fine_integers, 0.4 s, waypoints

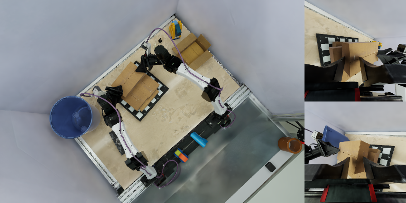R 577 -69 233, 62 70 -36, 33 -65 -68, 49. L 559 113 215, 65 -47 -60, 11 -72 68, 48. Camera 276 84 1353, 8 -7 -99, -66 -75 0
57695,-6854,23299,-20709,-225,-9504,4868,55860,11270,21514,22932,4629,8014,4839

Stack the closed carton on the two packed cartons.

56692,-4632,24351,-20324,-708,-9032,4842,55462,8873,24476,21875,3515,7826,4792
